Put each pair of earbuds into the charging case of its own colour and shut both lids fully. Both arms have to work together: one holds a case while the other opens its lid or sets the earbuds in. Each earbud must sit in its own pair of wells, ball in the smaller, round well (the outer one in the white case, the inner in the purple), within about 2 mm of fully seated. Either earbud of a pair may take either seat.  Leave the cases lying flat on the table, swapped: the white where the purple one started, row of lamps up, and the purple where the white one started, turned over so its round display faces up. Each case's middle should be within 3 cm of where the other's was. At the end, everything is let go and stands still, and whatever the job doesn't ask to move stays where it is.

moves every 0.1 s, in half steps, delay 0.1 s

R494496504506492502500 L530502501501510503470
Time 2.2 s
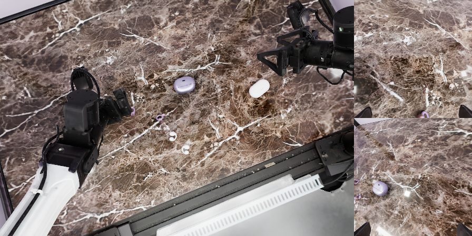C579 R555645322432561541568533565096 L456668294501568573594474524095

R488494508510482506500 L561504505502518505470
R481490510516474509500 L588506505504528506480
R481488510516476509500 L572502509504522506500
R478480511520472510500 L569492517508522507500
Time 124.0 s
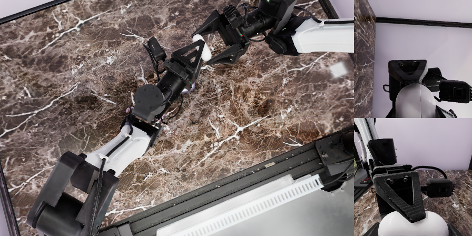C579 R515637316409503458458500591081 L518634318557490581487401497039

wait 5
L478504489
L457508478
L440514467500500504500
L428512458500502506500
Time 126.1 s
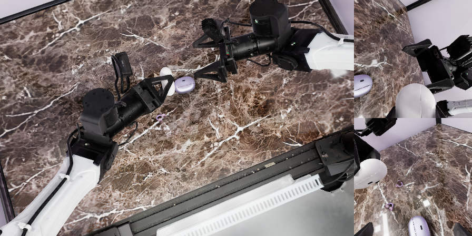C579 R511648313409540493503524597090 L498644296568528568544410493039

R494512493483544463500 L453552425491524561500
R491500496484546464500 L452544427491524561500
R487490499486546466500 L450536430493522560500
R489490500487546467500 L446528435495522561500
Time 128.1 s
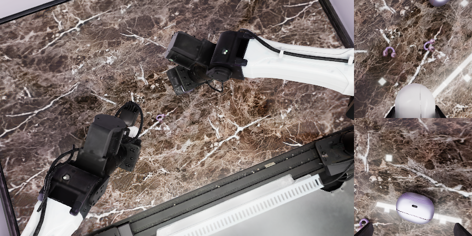C579 R501666311478595520587510548090 L469665262519587545593498464039

R509512482492528471500 L483508472493502508500
R517514479491528468500 L485506472493502508500
R519512480492528467500 L486508475493502506500
R523508479494522472500 L489510478493500506500
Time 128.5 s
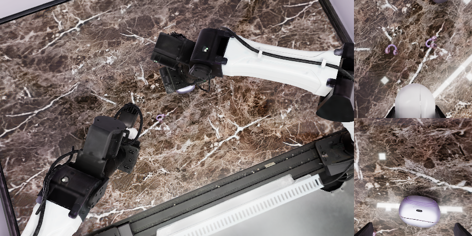C579 R498669312489598517593504537090 L468664261517588545593500464039

R528504479496516477500 L493512484494500504500
R532498479499510482500 L497510490
R524490484501506487500 L499506497
R512486486503504493500
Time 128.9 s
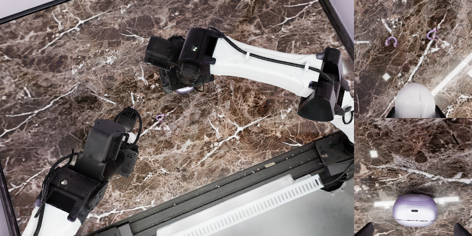C579 R500672311498599514595497531090 L467665258515589543593501463039

R507486488504502495500
R506492490
R506498491
R504498500
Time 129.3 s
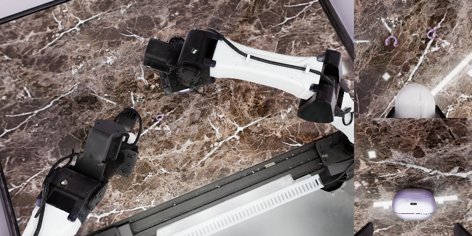C579 R500670309500599515595496530090 L467665258515589542593502463039

R503498503
R503498503
hold
hold
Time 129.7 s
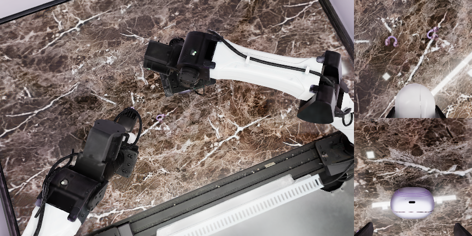C579 R501670309501599516595494530090 L467665258515589542593502463039

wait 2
R499516504506498502500
R493530508511498504500
R489528511515498506500
R477512514514498512500
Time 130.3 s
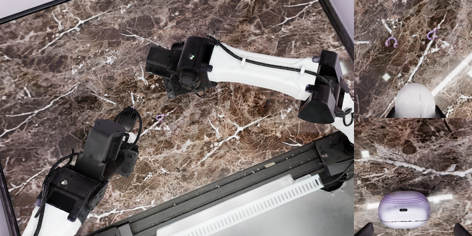C579 R503677309506598517595490529090 L467665259516589543593502463039

R468494515515498517500
R470490511512498518500
R475486509509498515500
R475484507507496514500
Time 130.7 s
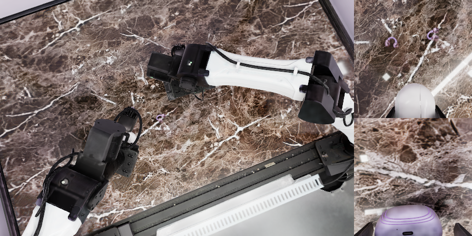C579 R503682310504598521595490529090 L467665259515589543593502463039

R475486507506496513500
R481492505504496510500
R483496506505498509500
R487494506504498506500
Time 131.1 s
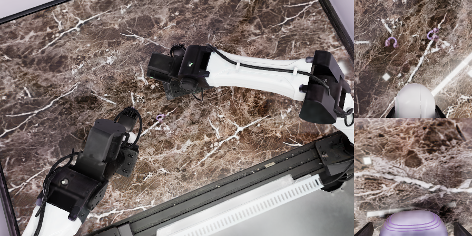C579 R501682311501597522595492529090 L467665259515589543593502463039

R490494504504498506500
R490494503502498505500
R490494503
R493494501
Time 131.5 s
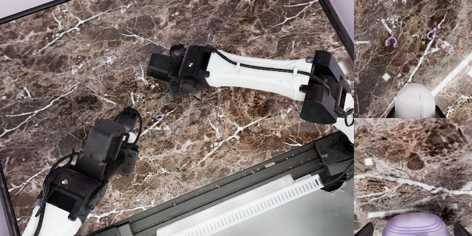C579 R501682311500597523596493529090 L467665259515589543593502463039

R493494501
R493494501
R495494502
R496494500
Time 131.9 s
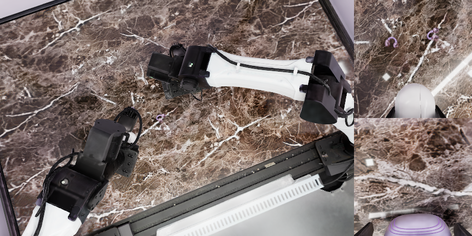C579 R500682312499597524596494529090 L467665259515589543593502463039

R497494501
R498494499
R500494500
R500494500
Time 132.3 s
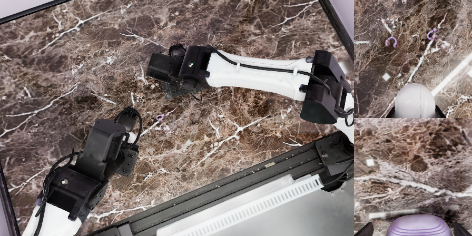C579 R500682312499597524595494529090 L467665259515589543593502463039

R498494499
R498494499
R498494499
R500494500
R500494500
R500494500
hold
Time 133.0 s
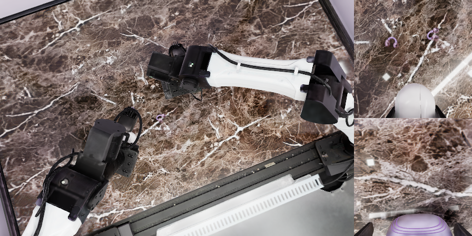C579 R500682312498597524595494530090 L467665259515589543593502463039

hold
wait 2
R500502500501500498495
R500502500501500498495
R500502500501500498492
